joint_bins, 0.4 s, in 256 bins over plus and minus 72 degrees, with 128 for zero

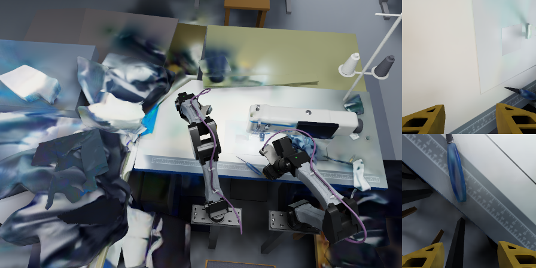R joints 27 61 41 -51 -5 -16, 190 -52 107, 25 22 -94, 69 -73 1, 38. L joints 22 121 93 -74 32 30, 361 214 85, 4 -56 -83, -9 -83 55, 36. Camera -347 198 1369, 47 4 -88, 8 -100 0

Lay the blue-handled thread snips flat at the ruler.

128 128 129 128 128 127 107 128 128 128 128 128 128 102
